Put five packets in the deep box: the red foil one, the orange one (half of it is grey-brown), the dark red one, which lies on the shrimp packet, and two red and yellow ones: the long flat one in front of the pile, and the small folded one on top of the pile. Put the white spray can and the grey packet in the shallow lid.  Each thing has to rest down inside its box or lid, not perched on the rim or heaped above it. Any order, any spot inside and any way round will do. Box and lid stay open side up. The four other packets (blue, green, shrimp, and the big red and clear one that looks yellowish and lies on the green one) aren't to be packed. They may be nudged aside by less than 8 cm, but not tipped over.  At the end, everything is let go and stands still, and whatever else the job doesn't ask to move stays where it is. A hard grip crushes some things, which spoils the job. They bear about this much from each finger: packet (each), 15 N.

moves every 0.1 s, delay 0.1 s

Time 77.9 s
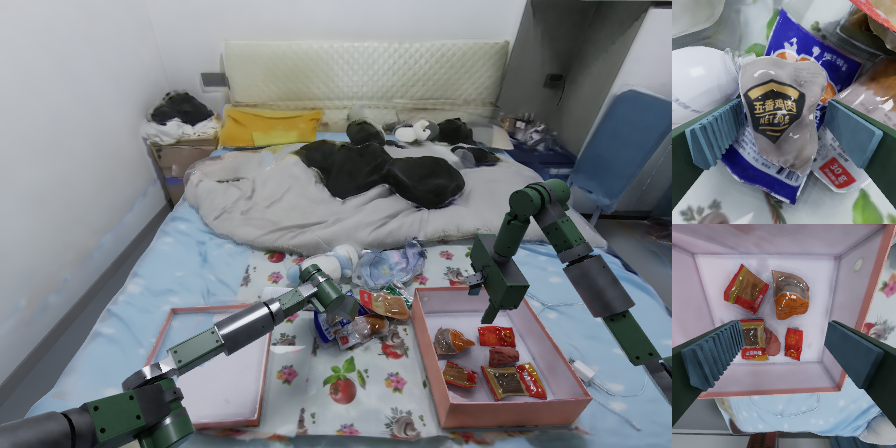C536 R584654371499600500499499600075e625619310 L500692399519591537589500454074e429623310 E500536

L499500500500500500493
L500500500500500500493
L500500500500500500493
L500500500500500500493
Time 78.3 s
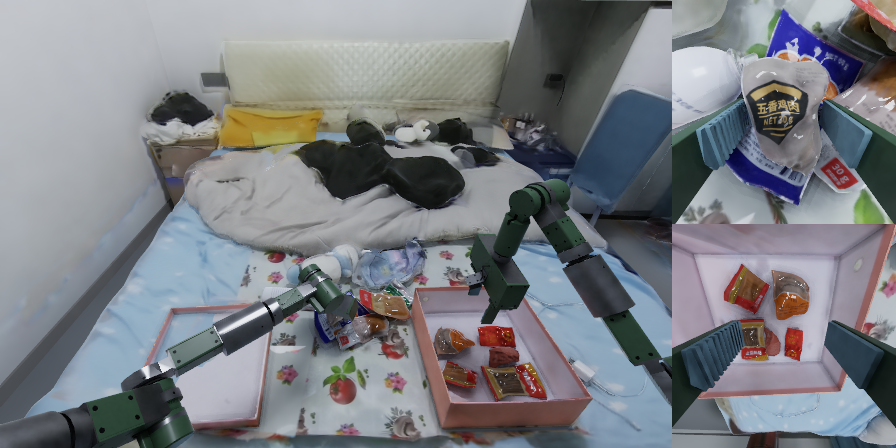C536 R584654371499600500499499600075e625619310 L500692399520591537589500454064e429623310 E500536

L500500500500500500493
L500500500500500500493
L500500500500500500493
L500500500500500500493
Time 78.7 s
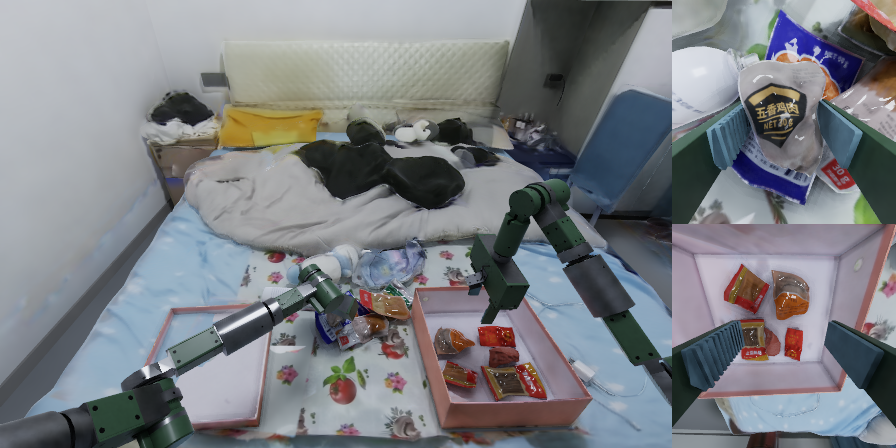C536 R584654371499600500499499600075e625619310 L500692399520591537589500454057e429623310 E500536

L500500500500500500493
L500500500500500500495
L500500500500500500495
L497480494500500500506
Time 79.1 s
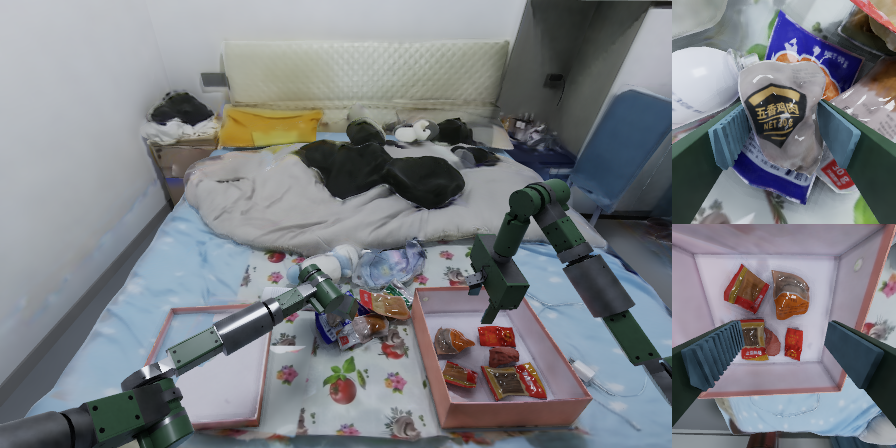C536 R584654371499600500499499600075e625619310 L500692399520591537589500454056e428623310 E500536

L495459488
L478459485501498500500
L461468483500497500500
L453473483500492501500
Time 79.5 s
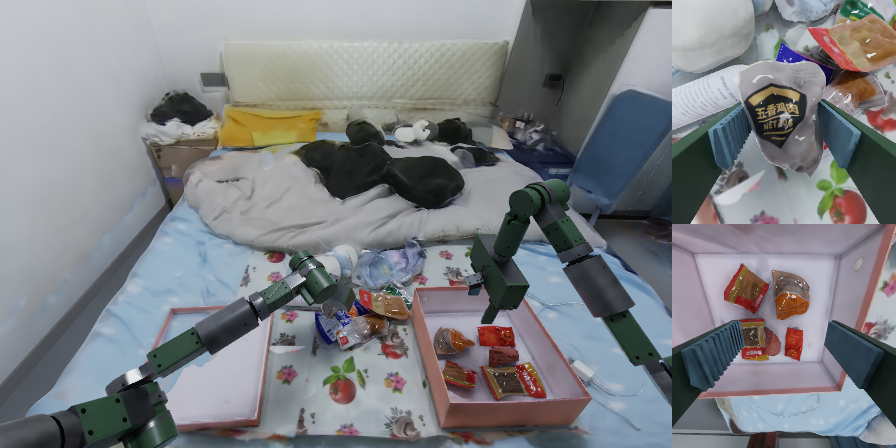C536 R584654371499600500499499600075e625619310 L495677394520590539589500455056e421626309 E500536

L453472484500487500500
L455472484500486500500
L454473485500486500500
L454472485500487500500
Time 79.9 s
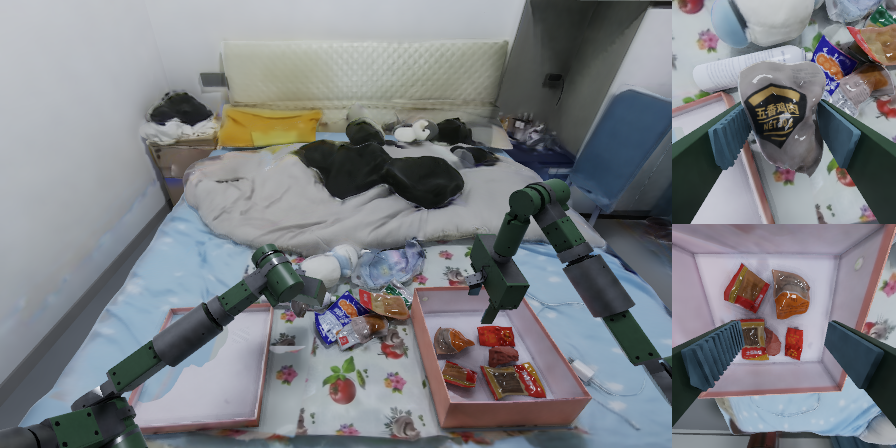C536 R584654371499600500499499600075e625619310 L475665387512590541596500472056e409631306 E500536

L454471486500486500500
L454471486500486500500
L455471486500486500500
L474484492500492501500e497503497
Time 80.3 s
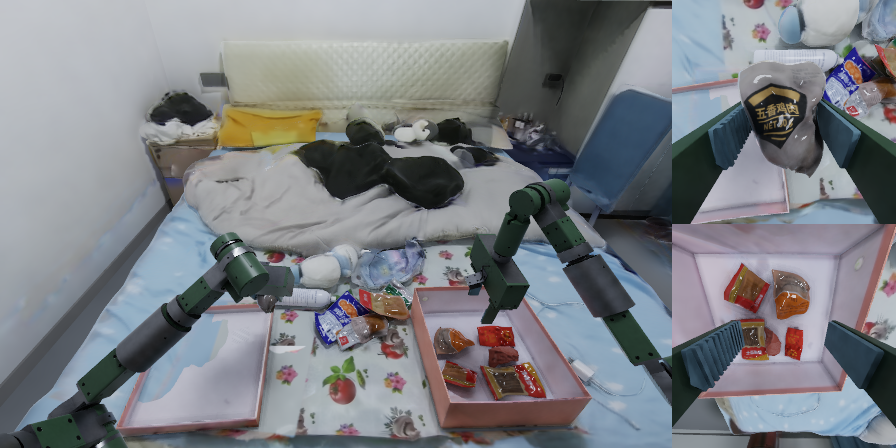C536 R584654371499600500499499600075e625619310 L456652380504590543600499492056e402633304 E500536

L493496498e503502498
hold
hold
hold
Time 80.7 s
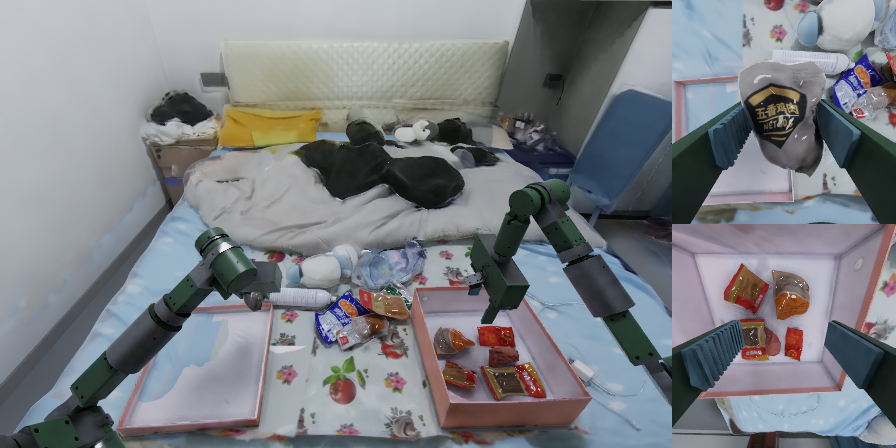C536 R584654371499600500499499600075e625619310 L451650379501590543600500497056e399635301 E500536

L496510497e495506493
L485537489500498499500e483520476
L472566476500496500500e468534454
L464583462499496501500e459538438
L465582453e458533432
